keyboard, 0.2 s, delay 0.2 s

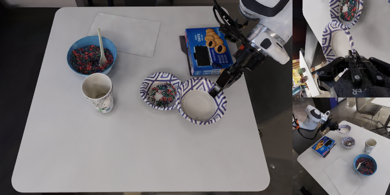R 209 579 311, -57 69 -45, 55 72 42, 10. Camera 669, 0 89 45, 100 0 0

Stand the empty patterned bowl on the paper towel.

> a13 r3 w24 e2
